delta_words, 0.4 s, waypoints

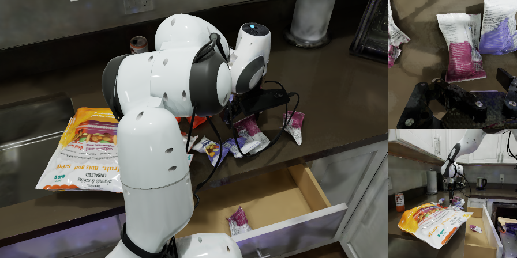R 143 1012 884, -2 100 -2, -92 -2 -39, 87. Camera 1047, 0 76 65, 100 0 0

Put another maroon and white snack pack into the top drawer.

R right 6 down 10 away 3 tipaway 1 tipright 1 open 1
